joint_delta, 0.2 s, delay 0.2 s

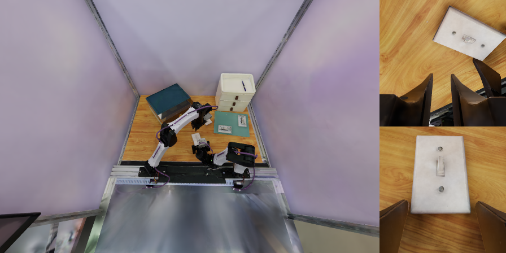R joints 74 99 22 43 54 26, 211 -41 27, 91 25 -32, 28 -96 4, 85. L joints -47 134 136 -86 -3 2, 304 -8 130, 10 -4 -99, -75 -66 -4, 20. Camera -158 25 954, 50 1 -86, 2 -100 0

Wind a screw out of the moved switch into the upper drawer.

R494504504507490508501 L486549502494516622499
